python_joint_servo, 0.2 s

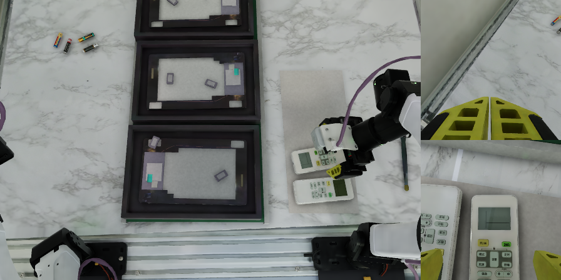R joints -6 89 52 -65 -31 -110, 209 -242 65, -11 53 -84, 99 16 -3, 72. L joints 34 45 45 -40 0 1, 224 445 204, 65 40 -65, 52 -85 0, 0. Camera -1 -2 856, 30 2 -95, -2 -100 -3
right.servo_j([-0.102, 1.545, 0.901, -1.140, -0.548, -1.920])
right.gripper.move(0.072)
left.servo_j([0.594, 0.793, 0.784, -0.702, 0.006, 0.019])
left.gripper.move(0.000)

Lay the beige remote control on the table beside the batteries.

right.servo_j([-0.100, 1.569, 0.873, -1.060, -0.552, -1.917])
